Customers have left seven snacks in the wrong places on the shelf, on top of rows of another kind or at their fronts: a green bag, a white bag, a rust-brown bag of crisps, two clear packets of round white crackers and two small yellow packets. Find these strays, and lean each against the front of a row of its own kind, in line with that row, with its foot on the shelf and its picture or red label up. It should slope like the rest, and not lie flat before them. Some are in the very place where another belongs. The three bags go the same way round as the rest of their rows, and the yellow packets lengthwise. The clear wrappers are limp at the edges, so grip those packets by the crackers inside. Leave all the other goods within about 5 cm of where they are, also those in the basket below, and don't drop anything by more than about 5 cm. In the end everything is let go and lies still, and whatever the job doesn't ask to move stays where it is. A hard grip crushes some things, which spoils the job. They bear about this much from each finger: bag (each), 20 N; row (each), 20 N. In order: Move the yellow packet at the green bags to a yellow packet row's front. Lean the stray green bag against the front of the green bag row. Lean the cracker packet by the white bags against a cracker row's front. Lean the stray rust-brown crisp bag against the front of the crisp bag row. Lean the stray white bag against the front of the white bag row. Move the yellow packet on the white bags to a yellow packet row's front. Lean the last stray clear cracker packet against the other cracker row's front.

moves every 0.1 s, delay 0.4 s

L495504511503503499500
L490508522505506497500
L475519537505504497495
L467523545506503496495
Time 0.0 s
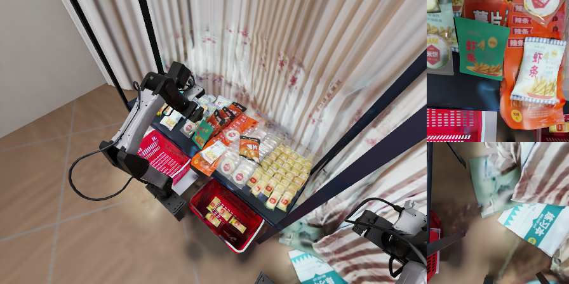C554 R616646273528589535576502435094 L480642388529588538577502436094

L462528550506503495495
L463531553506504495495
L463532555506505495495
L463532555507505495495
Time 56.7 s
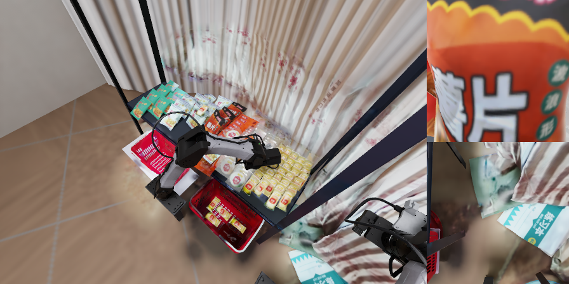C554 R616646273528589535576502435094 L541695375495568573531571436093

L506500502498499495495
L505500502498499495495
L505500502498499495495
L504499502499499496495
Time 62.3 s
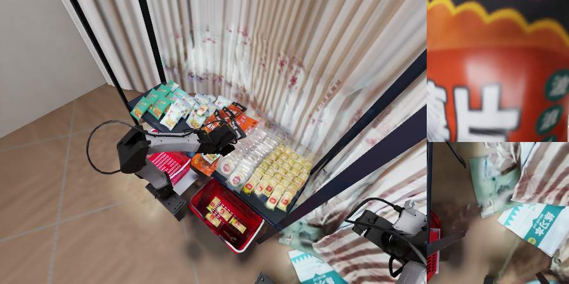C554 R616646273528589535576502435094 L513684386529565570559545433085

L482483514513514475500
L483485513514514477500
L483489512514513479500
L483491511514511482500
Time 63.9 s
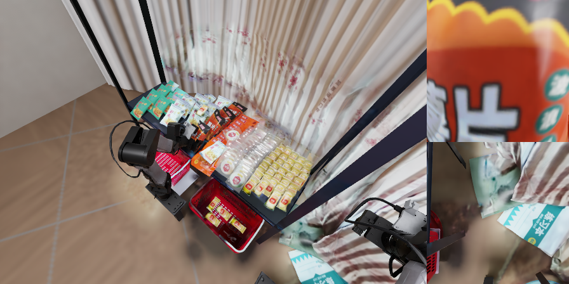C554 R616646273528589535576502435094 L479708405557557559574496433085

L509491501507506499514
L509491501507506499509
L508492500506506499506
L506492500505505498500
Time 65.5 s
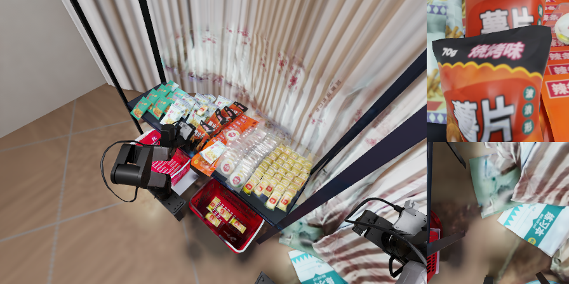C554 R616646273528589535576502435094 L477692401562536570572511431093

L489513498495494501500
L489513499495494501500
L490511499496495501500
L492507500497496501500
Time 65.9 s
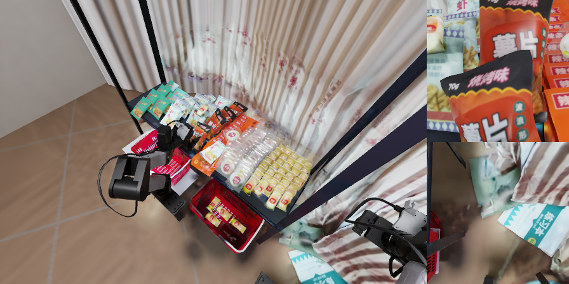C554 R616646273528589535576502435094 L476688400561530573573516433093

L494504501498496501500
L496502501499497501500
L498501501
hold
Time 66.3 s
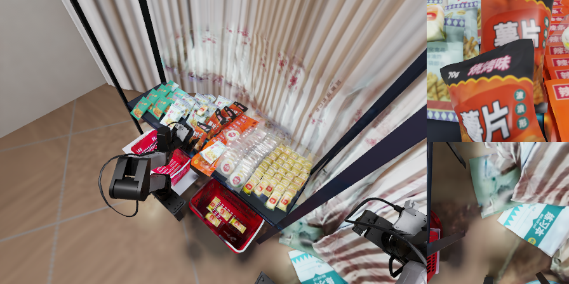C554 R616646273528589535576502435094 L474690399559533574574514434093

hold
hold
hold
hold
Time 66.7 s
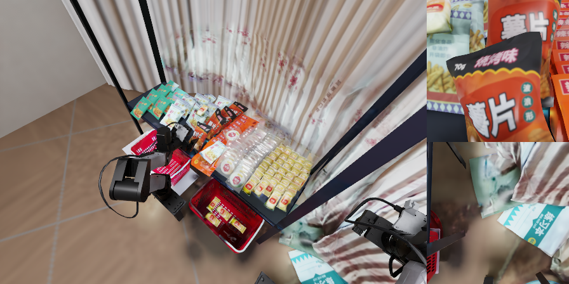C554 R616646273528589535576502435094 L473691399557534575576514436093

L498506499493495503500
L495513498486489507500
L497510498484486509500
L498502502484484510500
L498498504484482510500
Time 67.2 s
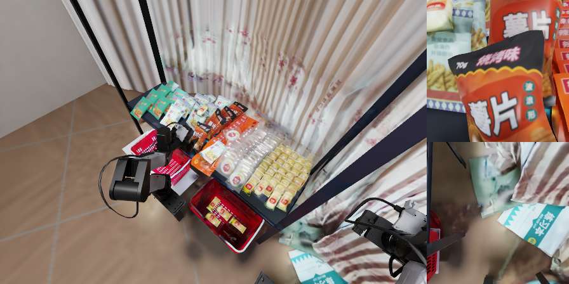C554 R616646273528589535576502435094 L472692399555535575577514437093

L497498503484481511500
L498499501483481512500
L499501499482480513500
L500502499481480514500
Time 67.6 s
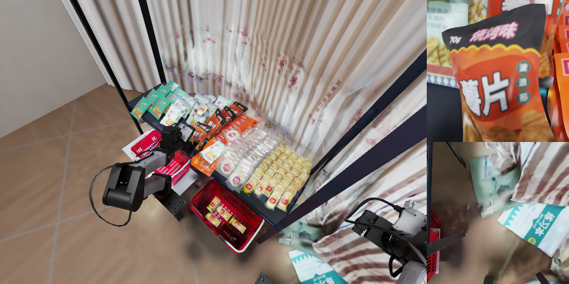C554 R616646273528589535576502435094 L474694398545550574580513442093

L500503499481480515500
L504500502484482513500
L508497504487485511500
L504498503492489507500
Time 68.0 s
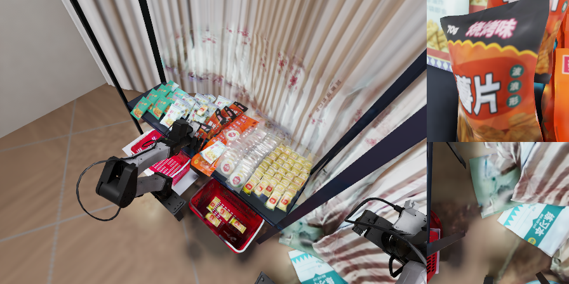C554 R616646273528589535576502435094 L478693397530565570585515450093

L498498502496492504500
L494500501498494503500
L497498502499496502500
L499497503500497501500
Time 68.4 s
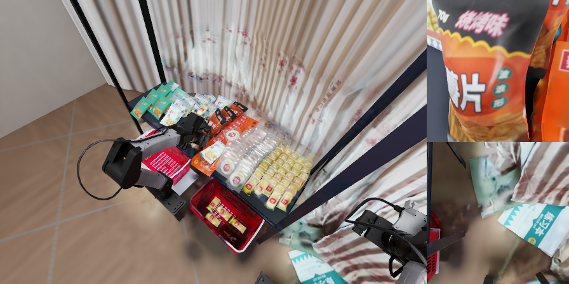C554 R616646273528589535576502435094 L482692398514578561589518457093

L500496504
L502496504
L502497503
L501499501
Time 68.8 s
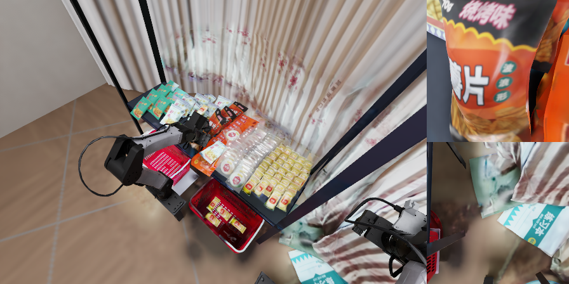C554 R616646273528589535576502435094 L481693398509580560590519461093

hold
hold
L500512505496498503500
L499523509491497505500
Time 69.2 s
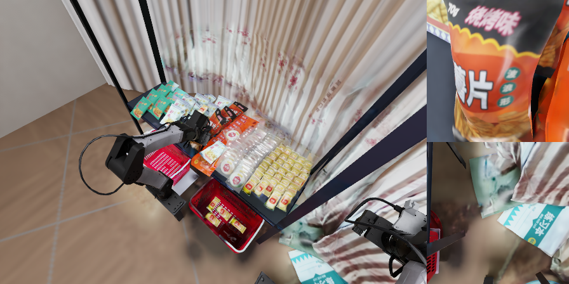C554 R616646273528589535576502435094 L481692399508580560591520462093

L497532514488495507500
L495534515488495508500
L493531514490495506500
L493529513491495506500
L492523510493496504500
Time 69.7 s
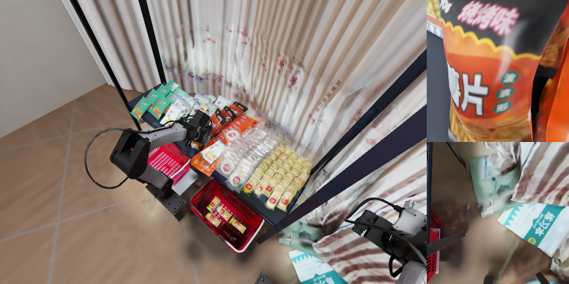C554 R616646273528589535576502435094 L482697400504583556590521462093

L494519510494496503500
L494511506496497502500
L495506503498498501500
L495503500498499500495
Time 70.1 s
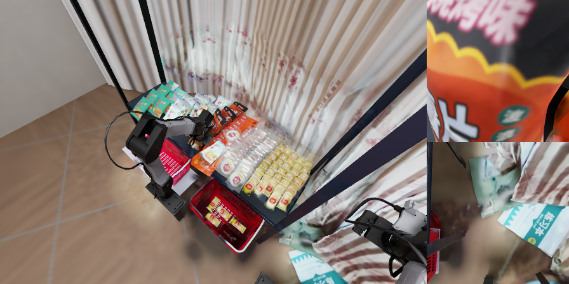C554 R616646273528589535576502435094 L481707405494589545590524463093

L494503499499499500495
L495503499499499500495
L495502499499499500495
L496503498499499500495
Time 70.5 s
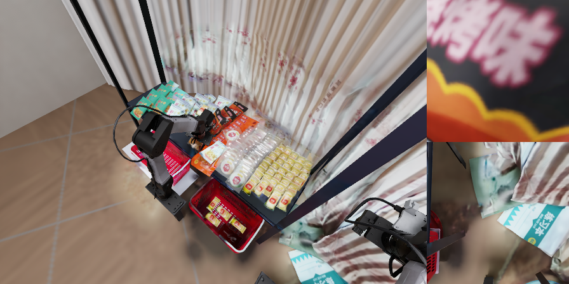C554 R616646273528589535576502435094 L481710407492590543590525464092

L497503498499500500495
L498502497499500500495
L499502497499500500495
L499502497499500500495
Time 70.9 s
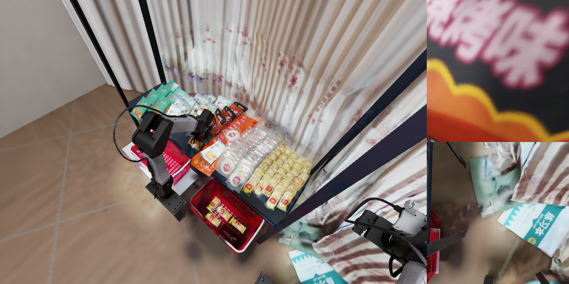C554 R616646273528589535576502435094 L480710407492590543590525465085

L499502497499500500495
L499502497
L499502498
L499502498
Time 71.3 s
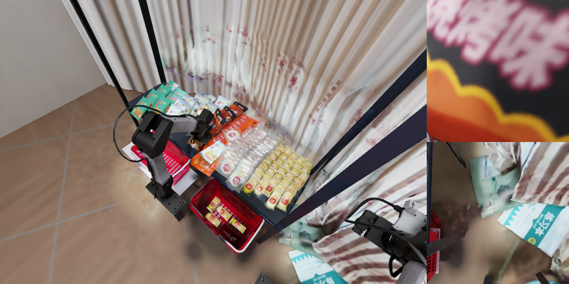C554 R616646273528589535576502435094 L480710407491590542591525466079

L499502498
L499502498
L499502498
L499502498
L499501498
L499501498
L499501498
L499501498
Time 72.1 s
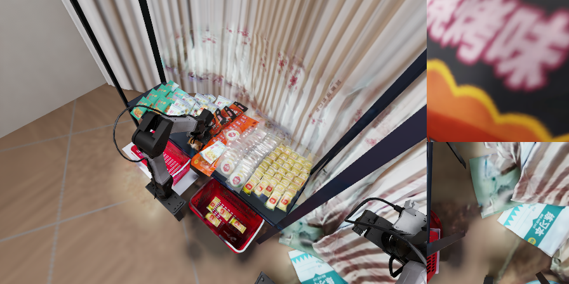C554 R616646273528589535576502435094 L480711407491590542591525466077

L499501498
L499501498
hold
L504487502505504496500
L508473504511507492500
L510466504517513488500
L515460509523519484500
L519460517527522482500
L522460521529524482500
L520465521527521484500
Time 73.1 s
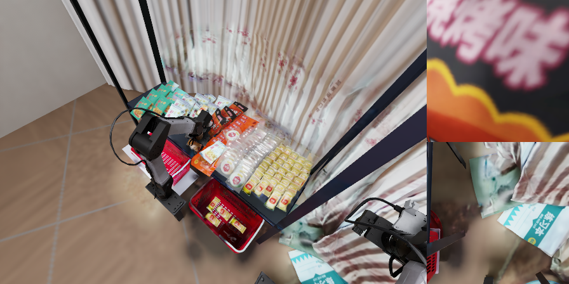C554 R616646273528589535576502435094 L478710404494590543591523465077

L517468519526519486500
L517467521522514490500
L517468521519510493500
L518468522516508495500
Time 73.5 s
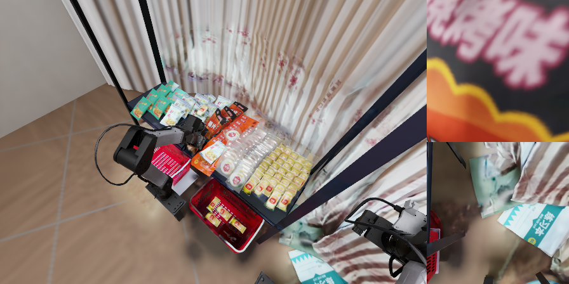C554 R616646273528589535576502435094 L477707401512583554587517454077

L516469520515506495500
L515471519513505495500
L514471518513504495500
L512473517512504496500
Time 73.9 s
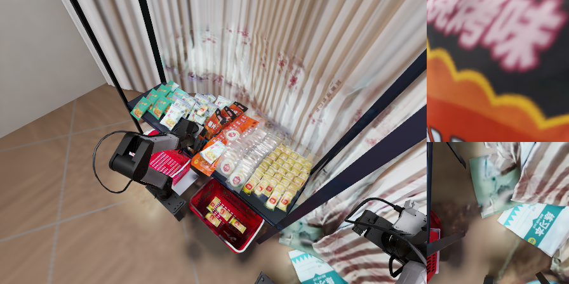C554 R616646273528589535576502435094 L477707401523577559584515448076

L510476515510502496500
L508482512507501497500
L506487509505501498500
L503491507503500499500
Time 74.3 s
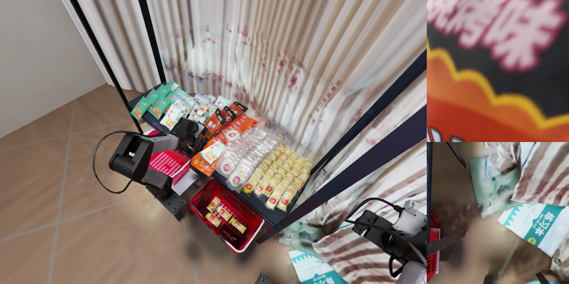C554 R616646273528589535576502435094 L478705403526574562583516446076

L501496503
hold
hold
hold
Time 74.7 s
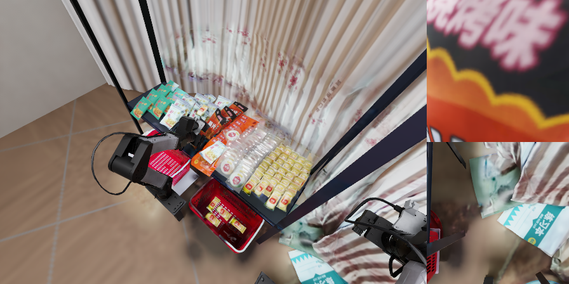C554 R616646273528589535576502435094 L480700406528569567582518446076

L501505501498499501500
L502509503498498502500
L504513503497498503500
L505519503495498504500
L505521502495498505500
L503520503495497505500
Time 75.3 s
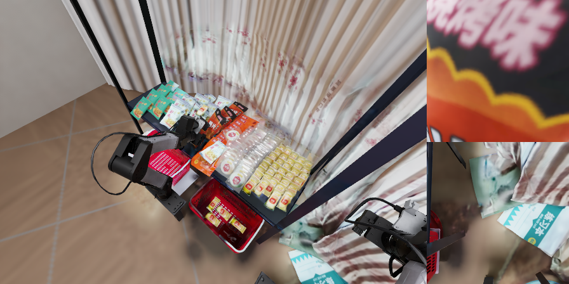C554 R616646273528589535576502435094 L481699407529568568582518446076

L501515502497497504500
L498511502498496502500
L497509501498496502500
L497508501498496501500
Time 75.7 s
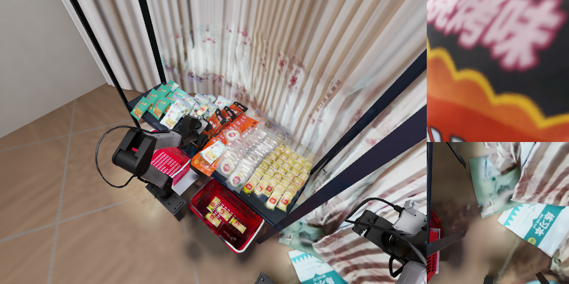C554 R616646273528589535576502435094 L484702407529571564581518444076

L497508501498496501518
L497508501498497501518
L497508500498497501510
L497507498498498502500
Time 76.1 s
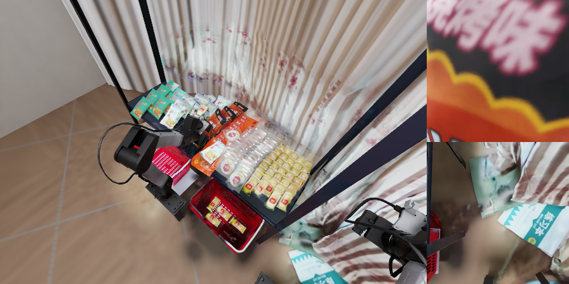C554 R616646273528589535576502435094 L484703407528572564580519443076

L498505497
L498504497
L498504498499500501495
L498504497498500501495
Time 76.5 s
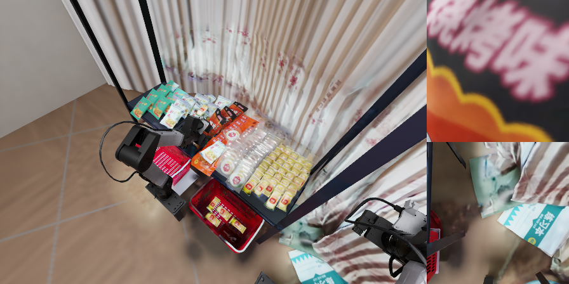C554 R616646273528589535576502435094 L484704408526572564582519445093

L498504497498500501495
L498503498499500501495
L498503498499500501495
L498503498499500501495
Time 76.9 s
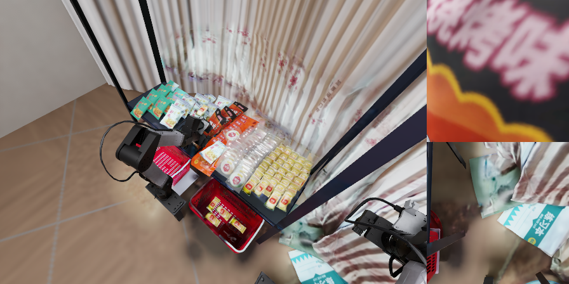C554 R616646273528589535576502435094 L484704408525572565582520446090

L499503497499500500495
L499503498499500500495
L499503498499500500495
L499503498499500500495
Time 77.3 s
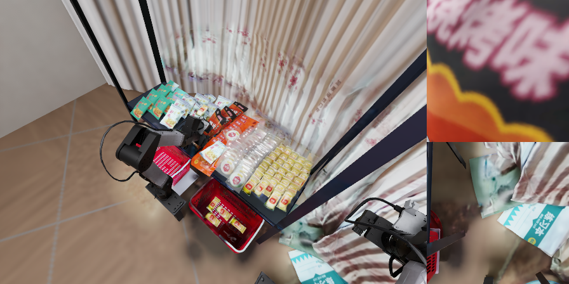C554 R616646273528589535576502435094 L484705408525572565582520446083

L499502498
L499502498
L499502498
L499502498
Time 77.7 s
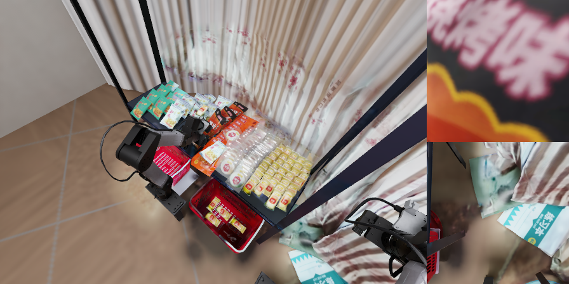C554 R616646273528589535576502435094 L484705408525572564582520446078

L499491494503501498500
L499479489507502496500
L498467484511502494500
L500454485515503491500
L504450489517503490500
L504453489516503491500
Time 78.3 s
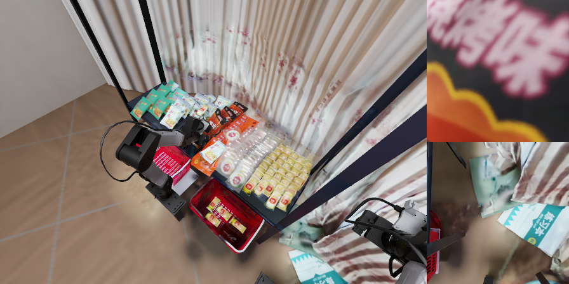C554 R616646273528589535576502435094 L483705407525572564582520446077

L505469493511503494500
L504481497507502496500
L503490500504501498500
L503491500503501498500
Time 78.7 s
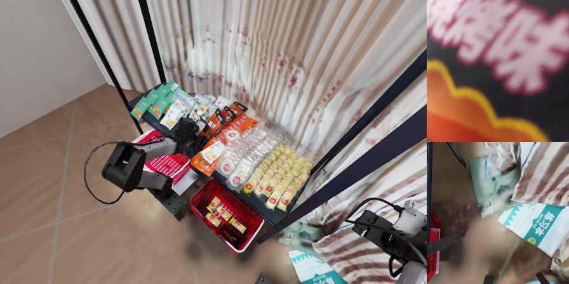C554 R616646273528589535576502435094 L482694402531561573583521448077

L504490501503501498500
L504489501504501498500
L504489501504501498500
L503490502503501498500
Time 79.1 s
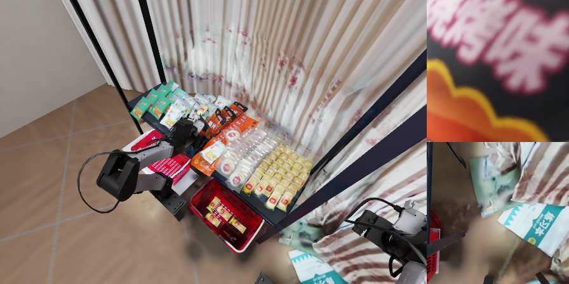C554 R616646273528589535576502435094 L482690401533557575583521448077

L502492502503500498500
L501494503
L501495503
L501495502
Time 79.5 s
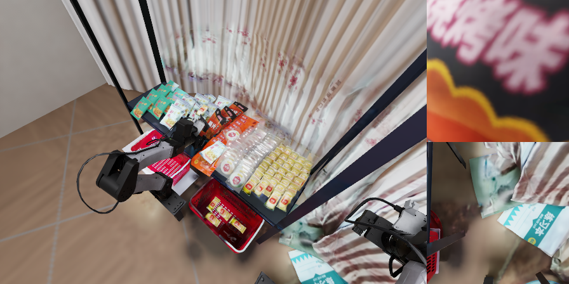C554 R616646273528589535576502435094 L483689400534556575582521447077

L501496502
L501497502
hold
hold
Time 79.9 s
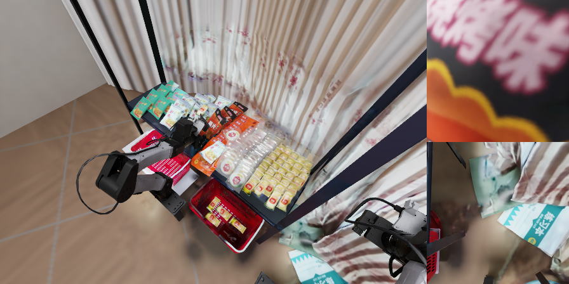C554 R616646273528589535576502435094 L483689400534555576582521447077

hold
hold
hold
L499511504496500503500
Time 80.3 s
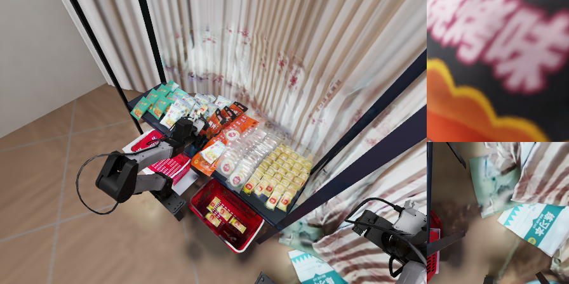C554 R616646273528589535576502435094 L483688401535554577583521448077

L499521508492499505500
L499530512489498507500
L500530515489498507500
L500521516491498505500
L500516515493498504500
L500511513495498503500
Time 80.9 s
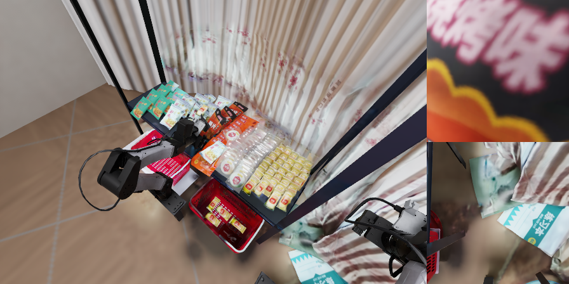C554 R616646273528589535576502435094 L483692401533559574582521447077

L500511511495498503500
L499512510495498503500
L499513510495498503500
L498509508496499502500
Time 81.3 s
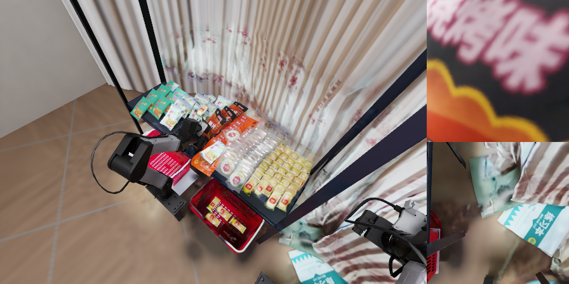C554 R616646273528589535576502435094 L483701404528568568582520446077

L498504506
L498501505
L499501504
L499501504499499501517
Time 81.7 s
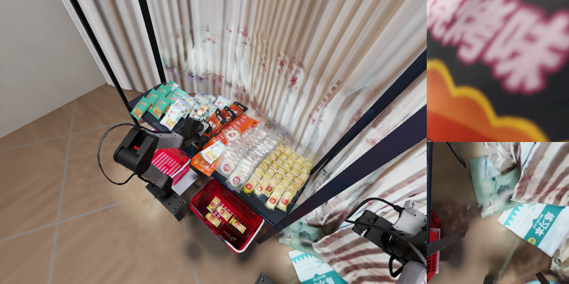C554 R616646273528589535576502435094 L484705406526572564581520445077

L499501504499499501517
L499502503499499501510
L498504500
L498505498
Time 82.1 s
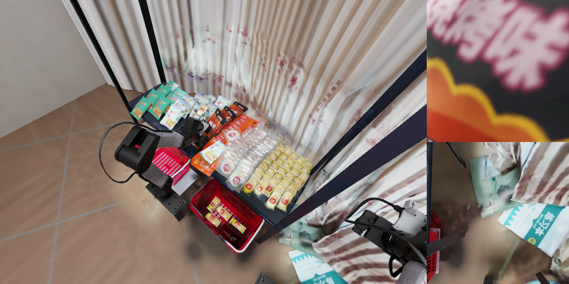C554 R616646273528589535576502435094 L484705407525572564582520446080

L498503498
L498503498
L498503498
L499491493502501499500
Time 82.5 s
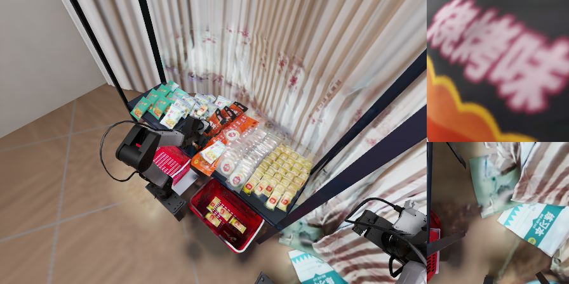C554 R616646273528589535576502435094 L484705408525572565582520446093

L499480488506502496500
L498468483511503494500
L498462478513503493500
L499465477513503493500
L500470478511504494500
L500486482506503497500
L500498488502502499500
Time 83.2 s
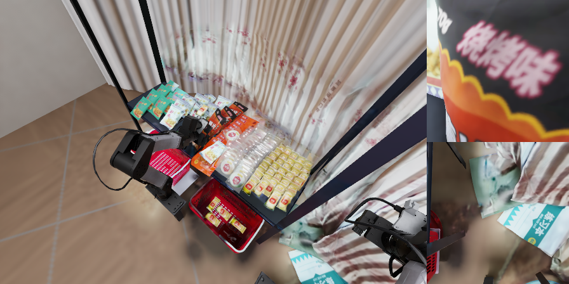C554 R616646273528589535576502435094 L483697407528565570583520448093

L500508490
L500511491498502501500
L501510491
L501509491
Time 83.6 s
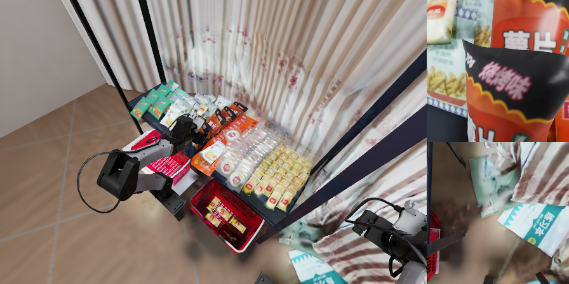C554 R616646273528589535576502435094 L483685403534553578584521449093

L501505493
L501500496
L500498499
hold
